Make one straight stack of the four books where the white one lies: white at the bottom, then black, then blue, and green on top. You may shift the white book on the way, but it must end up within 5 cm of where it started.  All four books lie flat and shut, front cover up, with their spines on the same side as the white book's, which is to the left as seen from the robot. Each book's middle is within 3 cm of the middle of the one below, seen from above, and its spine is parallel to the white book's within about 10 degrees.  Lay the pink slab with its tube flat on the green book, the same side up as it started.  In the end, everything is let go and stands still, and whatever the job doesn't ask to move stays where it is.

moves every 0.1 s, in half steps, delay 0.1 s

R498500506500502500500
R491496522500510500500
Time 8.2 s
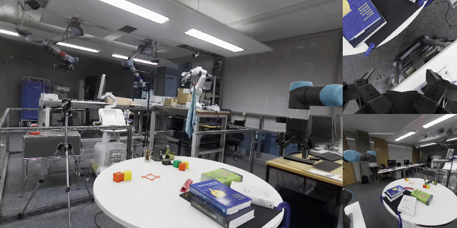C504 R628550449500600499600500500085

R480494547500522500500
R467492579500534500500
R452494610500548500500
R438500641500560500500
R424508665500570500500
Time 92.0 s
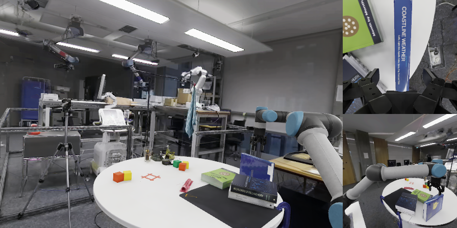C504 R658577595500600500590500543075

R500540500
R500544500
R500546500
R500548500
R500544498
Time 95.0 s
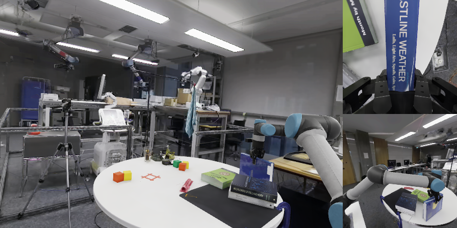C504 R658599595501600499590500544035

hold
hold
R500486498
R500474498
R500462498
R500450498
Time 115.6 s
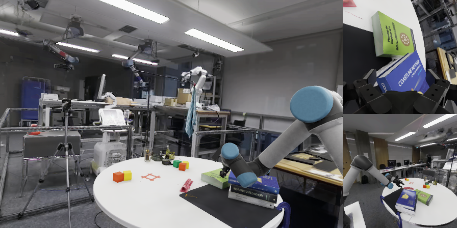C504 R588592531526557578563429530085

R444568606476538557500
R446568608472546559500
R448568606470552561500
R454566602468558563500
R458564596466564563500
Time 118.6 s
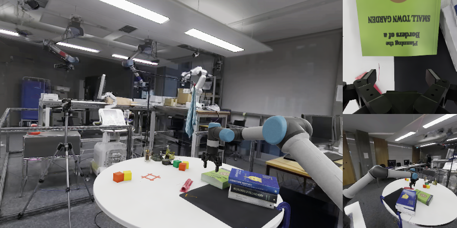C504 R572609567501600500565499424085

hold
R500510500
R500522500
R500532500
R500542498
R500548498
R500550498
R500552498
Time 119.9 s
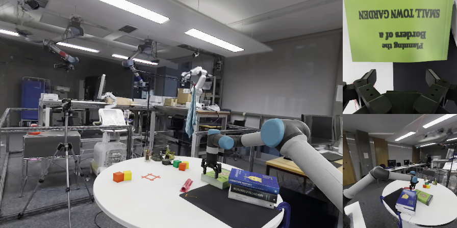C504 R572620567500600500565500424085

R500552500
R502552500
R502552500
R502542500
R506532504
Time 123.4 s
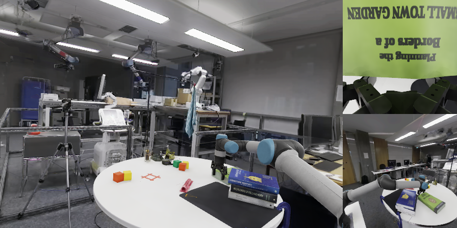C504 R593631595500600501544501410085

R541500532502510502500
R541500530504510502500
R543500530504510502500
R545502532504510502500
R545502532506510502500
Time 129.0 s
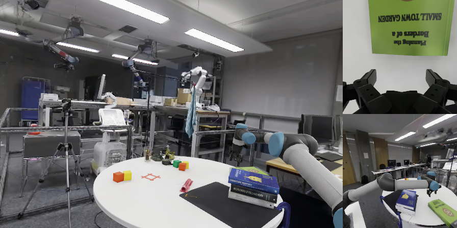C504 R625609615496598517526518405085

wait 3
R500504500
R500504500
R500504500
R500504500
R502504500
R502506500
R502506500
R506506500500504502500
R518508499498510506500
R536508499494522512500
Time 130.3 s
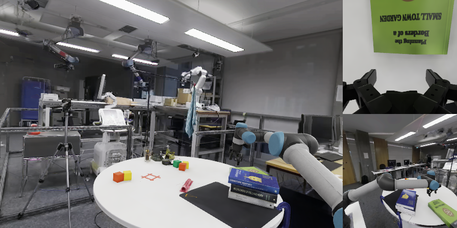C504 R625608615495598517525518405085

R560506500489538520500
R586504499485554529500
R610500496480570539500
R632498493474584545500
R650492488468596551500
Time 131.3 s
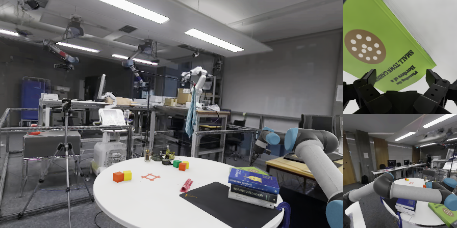C504 R660609612461592508446484418085

R691446472443624570500
R689440471443620570500
R685434471443614568500
R677432471445606568500
R665434471448596564500
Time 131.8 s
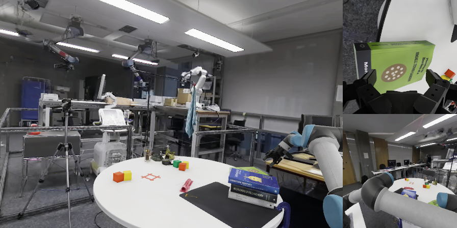C504 R688602608437576515423442473085

R649436474454584560500
R631442477460570552500
R607452480468556543500
R579462485477540531500
R552472490485526521500
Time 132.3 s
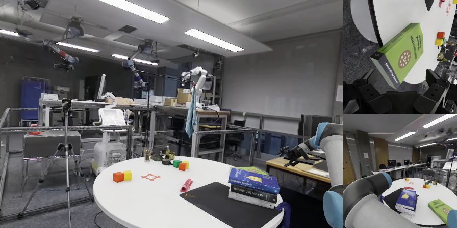C504 R708594605426561527440421515085

R532480493492516512500
R518486495496508506500
R510490498
R506492498
R504492498
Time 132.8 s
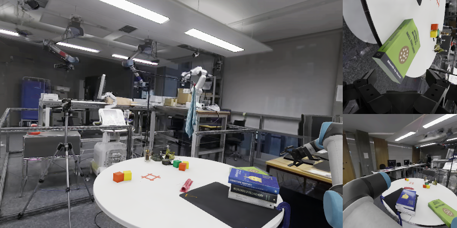C504 R711593604425559529445419522085

R504492498
R502494500
hold
hold
hold
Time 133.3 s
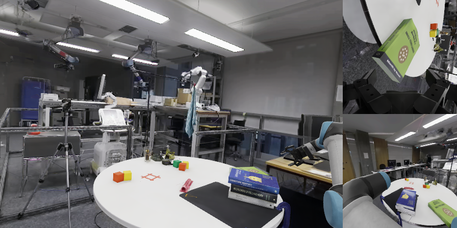C504 R712592604425559530446419522085

hold
R496506500500498502500
R490520500502494508500
R480540499505490518500
R468566499507486530500
R460590502510484540500
R456610504514486549500
R458622508516490553500
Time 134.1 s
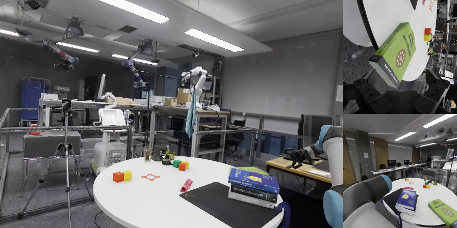C504 R708598604416547526455412516085

R462630511518498557500
R468632513520504555500
R477632517518512549500
R485624517516516541500
R491610514511518534500
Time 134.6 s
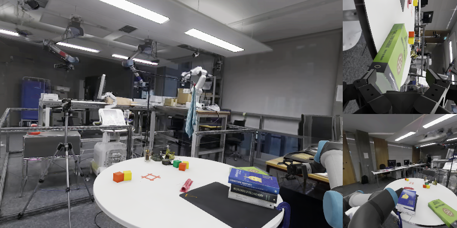C504 R702616606406519530482402506085

R494588512509516524500
R496564506505512516500
R498544504502508508500
R498528500
R500520500
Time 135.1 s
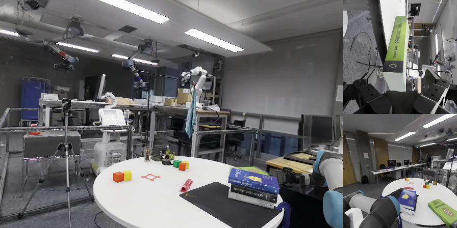C504 R702624608407509537491400503085

R500518498
R500514498
R500512498
R498510498
R498508498
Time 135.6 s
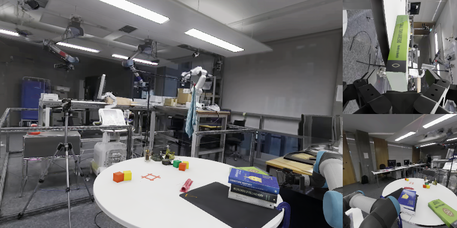C504 R702626608408509537492400503085

R498504498
hold
hold
hold
hold
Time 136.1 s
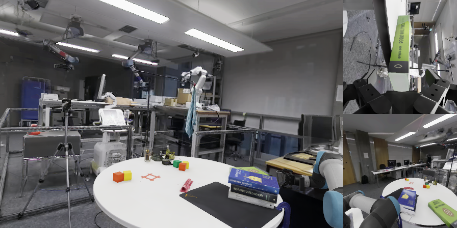C504 R702627607408509537492400504085

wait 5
R490498506
R478498511
R468500513
R461500518
R455498518
R459498518
R457498518
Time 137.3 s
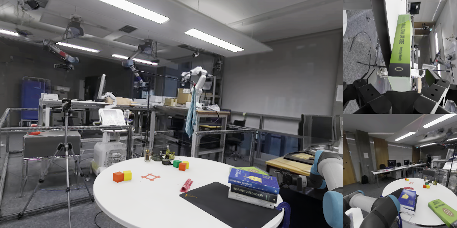C504 R697628609407509537492400504085

R457498518
R455496520
R455496520
R453496520
R459496518
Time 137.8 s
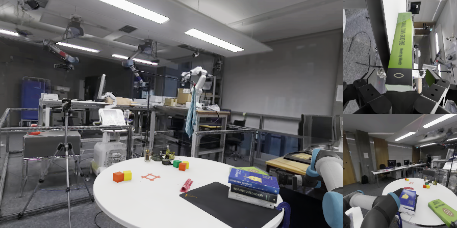C504 R691628612407509537492400504085

R468496513
R480494509
R488494506
R494494504
R496494502
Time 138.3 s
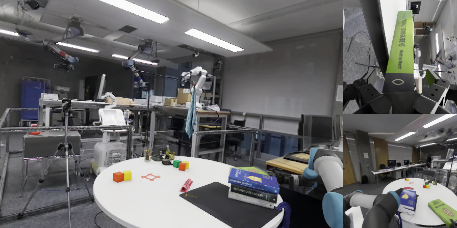C504 R687629613407509537492400504085

R496494502
R498494502502500500460
R498494502500500500460
R500496500500500500460
hold
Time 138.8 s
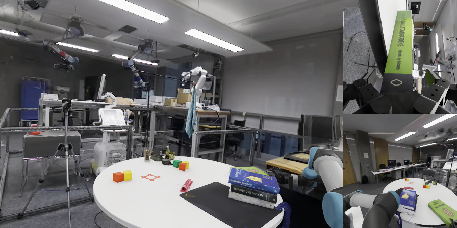C504 R686628614408509537492400503071

R500500500500500500460
R500500500500500500460
R500500500500500500460
R502500500500500500460
R502500500500500500460
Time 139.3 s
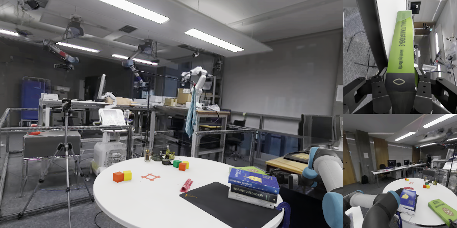C504 R686628614407509537492400504043

R502500500500500500460
R502500500500500500460
hold
hold
hold
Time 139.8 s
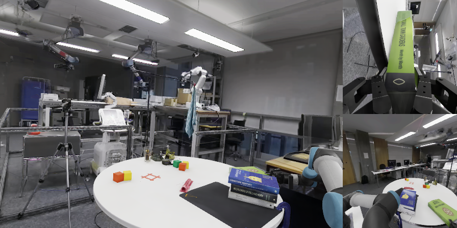C504 R686628614407509537492400504043

hold
R500488502
R500478502
R498466502
R498454502
R496448502
R496444502
R496452502
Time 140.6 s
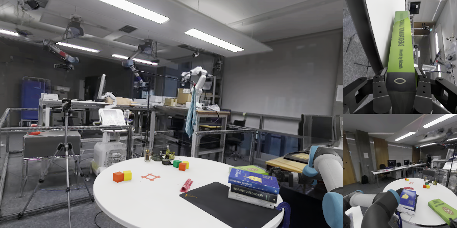C504 R686623614407509537492400504042

R494450502
R494448502
R492444502
R492442502
R492440502
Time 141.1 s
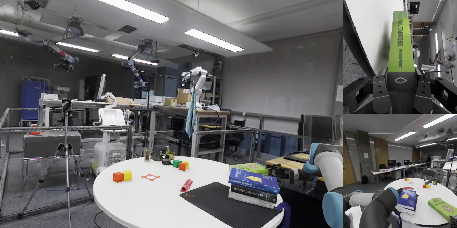C504 R686617614407509537492400504042

R492440504
R492448504
R492458502
R494470502
R494478502
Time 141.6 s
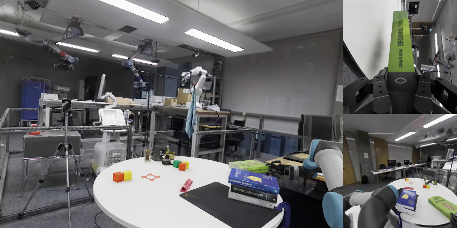C504 R686612614407509537492400504042

R496484502
R496486502
R496486502
R496488502
R496490502
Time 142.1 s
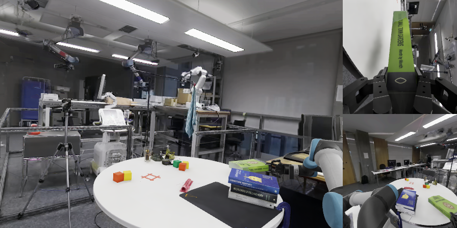C504 R686610614407509537492400504042

R498494502
hold
hold
hold
hold
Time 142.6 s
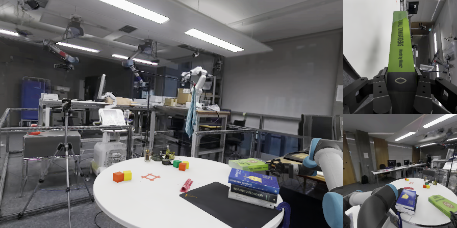C504 R685609614407509537492400504042

R500500498
R496492494502500502490
R489478486502502504490
R481460479504504508490
R473444467504506510490
R464428455504510512490
R458414442505512514490
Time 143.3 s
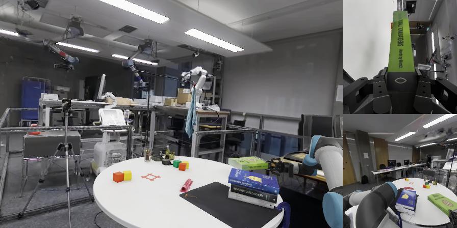C504 R683604611408505539495400502042

R449404428507516514490
R442398412507518516490
R434394397507522516490
R429396379507524514490
R422400361505528514490
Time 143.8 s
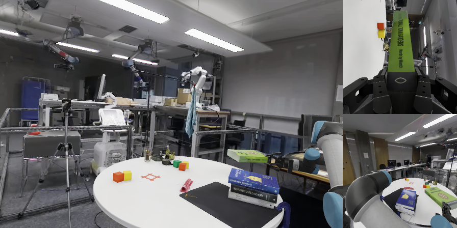C504 R675589600412496547503400499042

R420410345502530512490
R415422327502532508490
R413436313500534506490
R412452299498536502490
R412470287496536500490
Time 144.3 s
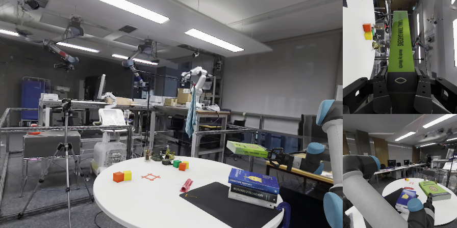C504 R663576576421491561508400496042

R411488277494536496490
R413504271494534494490
R417520269492532492490
R421534271490530490490
R425544277490528488490
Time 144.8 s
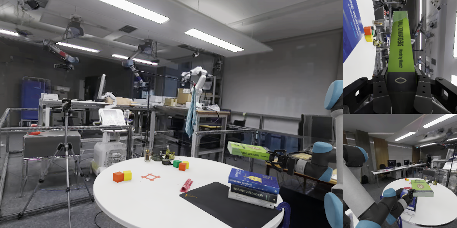C504 R650574543434494575506400498042

R430552287487526486490
R436558302487522486490
R445558322489518486490
R452554348490516488490
R461546375492512490490
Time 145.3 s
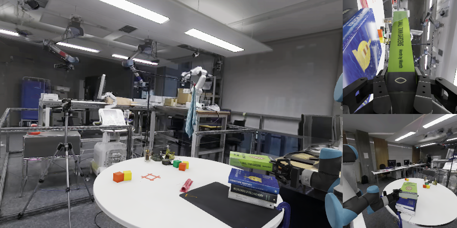C504 R641581513444503583499400503042

R470536409494508492490
R480526441496504496490
R487516465
R491510480
R494506490
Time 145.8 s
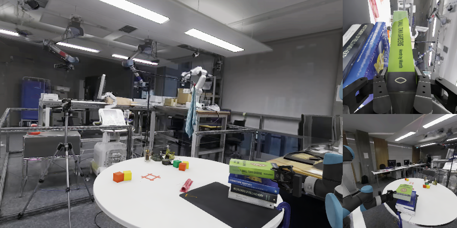C504 R638585503448507585497400506042

R496504494
R496504496
R496502498
hold
hold
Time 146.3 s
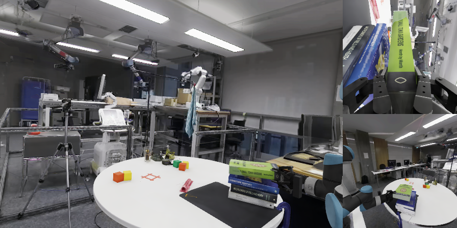C504 R637585502447507585497400506042

hold
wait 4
R502512500
R502524500
R502534500
R502544500
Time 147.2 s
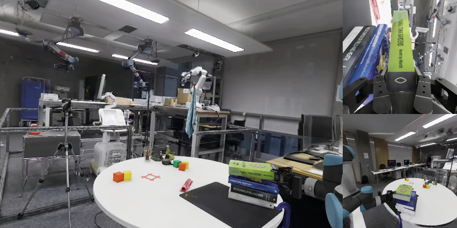C504 R637587502447507584497400506042

R502544500
R502546498
R500546498
R500540498500500500529
R500536498500500500529
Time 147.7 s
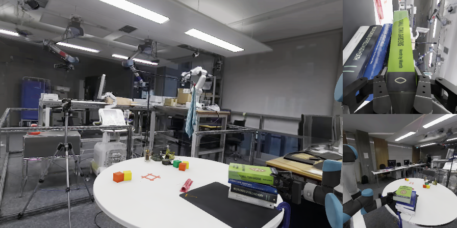C504 R637593503447506584496400505042

R500532496498500500529
R500530494498500500528
R500524494496502500523
R500518494498502500508
R500512494
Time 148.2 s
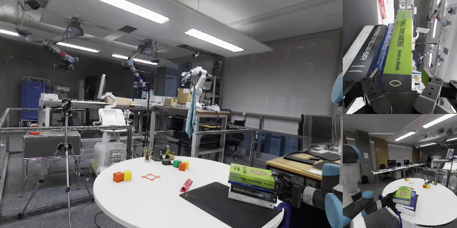C504 R637597503447506584496400505071

R500510494
R499508482490500496500
R497508470482500493500
R496508460476500489500
R496504460478500489500
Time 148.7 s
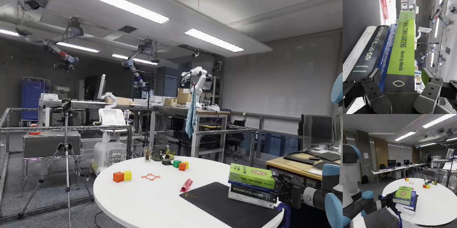C504 R637598501447511584494401509071

R489502464478500489500
R479500469480500489500
R471500473482500489500
R465500475482500489500
R459500484488500490500
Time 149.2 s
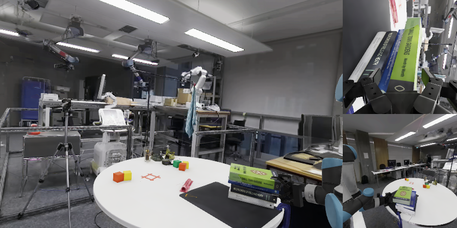C504 R634598496448523582488403519071

R456500490492500494500
R454498498494500496500
R452498502
R452498506
R454498506
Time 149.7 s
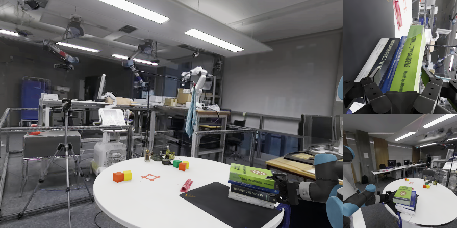C504 R628598495448527581485404523071

R456500506
R464500505
R466500505500502500460
R470500505500502500460
R472502503500502500460
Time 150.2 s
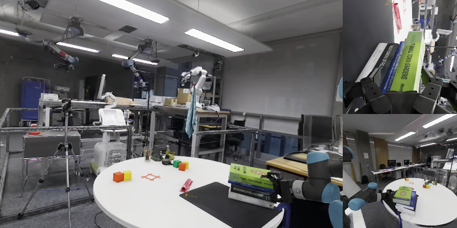C504 R622598496449527581485404523071

R474502503
R476502503498500502460
R478502503498500502460
R480502503498500502469
R482502503498500500469
